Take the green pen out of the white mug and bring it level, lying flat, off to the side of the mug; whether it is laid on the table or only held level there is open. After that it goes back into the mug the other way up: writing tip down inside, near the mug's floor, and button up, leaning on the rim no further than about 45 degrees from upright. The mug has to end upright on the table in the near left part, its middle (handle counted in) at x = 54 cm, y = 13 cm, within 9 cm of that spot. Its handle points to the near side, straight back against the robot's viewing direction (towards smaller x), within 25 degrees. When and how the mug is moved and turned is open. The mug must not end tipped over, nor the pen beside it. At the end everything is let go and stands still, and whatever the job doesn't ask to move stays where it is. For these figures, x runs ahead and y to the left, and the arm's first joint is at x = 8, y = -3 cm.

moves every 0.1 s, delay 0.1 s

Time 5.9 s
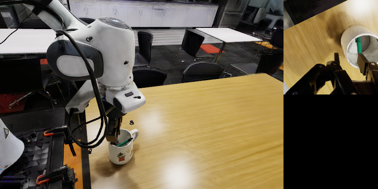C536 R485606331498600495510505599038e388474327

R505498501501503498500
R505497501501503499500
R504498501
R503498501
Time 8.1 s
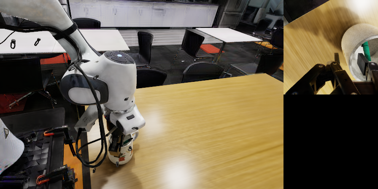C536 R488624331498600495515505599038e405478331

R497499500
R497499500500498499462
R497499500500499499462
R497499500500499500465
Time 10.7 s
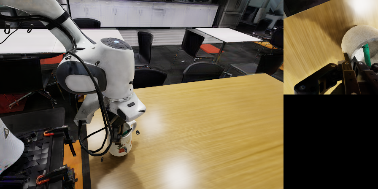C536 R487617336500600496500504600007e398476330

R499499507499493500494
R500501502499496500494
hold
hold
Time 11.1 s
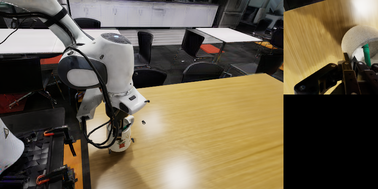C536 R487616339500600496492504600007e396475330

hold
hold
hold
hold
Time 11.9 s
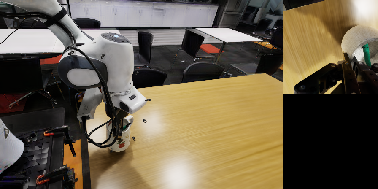C536 R486616339500600495491505599007e396475330

R500501510500492500494
R499501522500483500494
R499501531500475500494
R498501540500468500494
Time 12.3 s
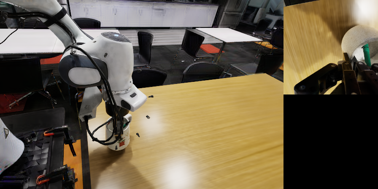C536 R486616342501600495481505598007e396475331

R498501546501464500494
R498501549501461500494
R499501550501460500494
R500501551501460500494
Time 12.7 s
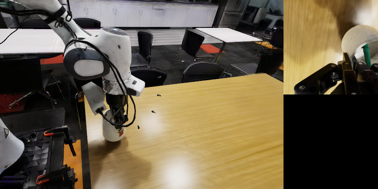C536 R484616353502600495447505585007e396475333

R502502552502461500494
R503502553502461500494
R504503553502461500494
R505503554502460500494
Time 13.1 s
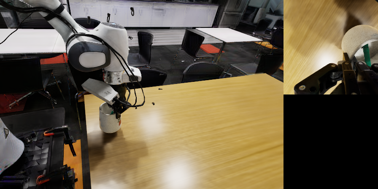C536 R483615367504600495418506557007e396475336

R505504555502460501494
R504504555502461501494
R504504555502461501494
R503504555502461501494
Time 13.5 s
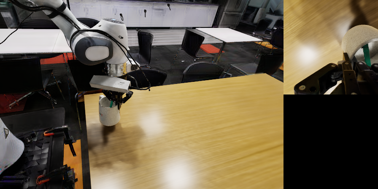C536 R482615380505600497402506519007e398476339

R502504556502460501494
R502504556502460502494
R501504556501461502494
R501504556501461502494
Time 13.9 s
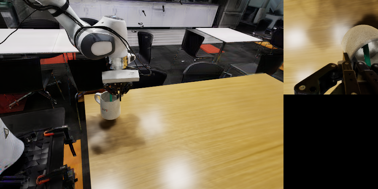C536 R482615394506600500403506478007e401478343

R500504555501461502494
R500504555501460502494
R500505555500460503494
R500508551500464503494
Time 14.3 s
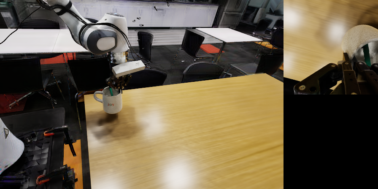C536 R481615408506600502420506441007e405479347

R501511548500467503494
R502520535500477502494
R502528523500486502494
R503530513500493501494
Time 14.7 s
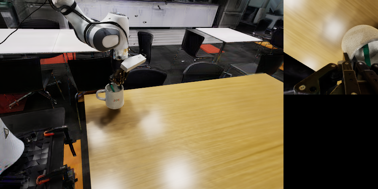C536 R480617419504600504441505419007e409482351

R504528510500497501494
R505520510
R506512509
R506507509
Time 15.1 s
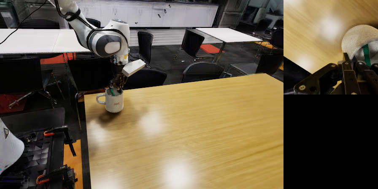C536 R479623420501600502444503417007e414485354

R506504508
R505504508501499499532
R505504507501499499532
R504505506501499499530
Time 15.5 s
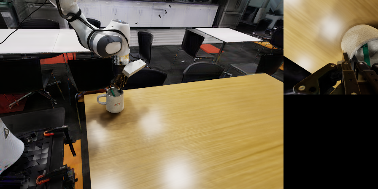C536 R480623421502600503444503417013e414485354

R502507504501500499521
R499508502500500500512
R498507500
R499504499
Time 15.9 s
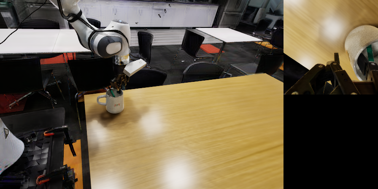C536 R481624422503600504445505417038e415486355

hold
hold
R500498500
R499498500
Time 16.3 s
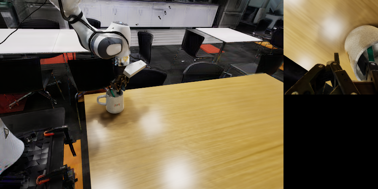C536 R481625422503600504445504417038e415486356

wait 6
R499491499501500501500
R499484499
R498468499503500504500
R496454498504500507500
R494453488508500516486
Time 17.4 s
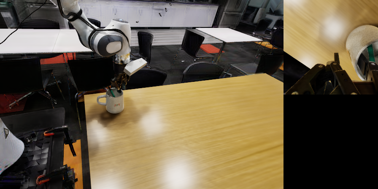C536 R482621423502600505444505417038e414485354

R492458479512500523486
R492471472515500528489
R492483470516499529500
R493491478514499524500
